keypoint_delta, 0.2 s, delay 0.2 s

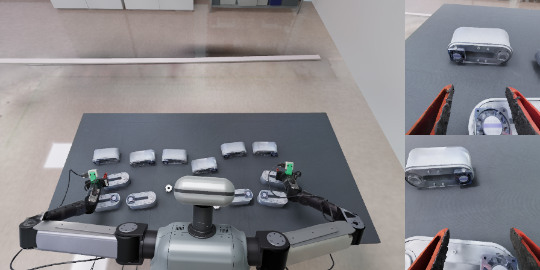R 491 1200 579, 12 58 81, 99 -3 -12, 57. L -540 1198 539, -17 47 87, 98 2 19, 57. Camera 1303, 2 82 57, 100 -2 0

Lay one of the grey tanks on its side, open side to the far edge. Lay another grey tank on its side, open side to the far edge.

R502497478500503500508502496 L511498485501506498492504495
